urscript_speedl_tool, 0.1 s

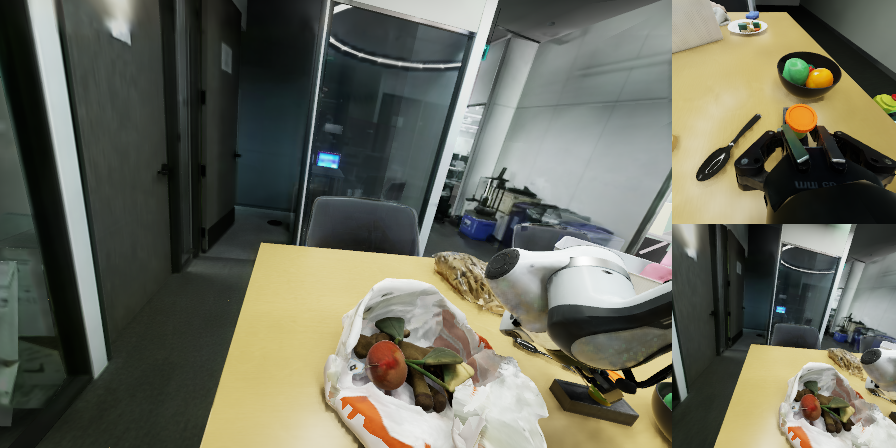R 584 384 388, 78 61 -10, -11 -2 -99, 39. Camera 444, 5 33 94, 99 -16 0

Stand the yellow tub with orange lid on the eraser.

speedl(in_tool([0.002, 0.002, 0.002, 0.00, 0.00, 0.00]), a=5)
rq_move(255)
